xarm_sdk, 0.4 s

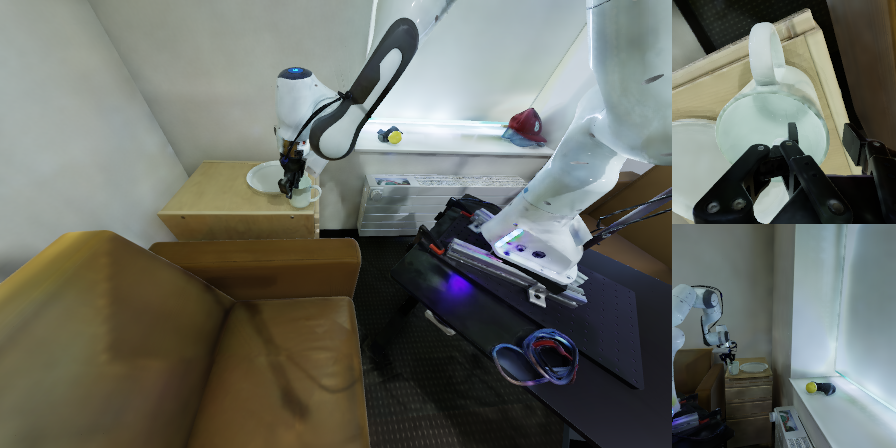R 585 356 278, 19 2 -98, -45 89 -7, 43. Camera 105 628 682, 48 -50 -72, -69 -73 5
arm.set_servo_cartesian([585.3, 355.5, 277.7, -175.8, 10.3, -152.2])
arm.set_gripper_position(433)

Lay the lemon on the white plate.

arm.set_servo_cartesian([574.7, 302.6, 344.7, -176.4, 10.4, -152.9])
arm.set_gripper_position(436)
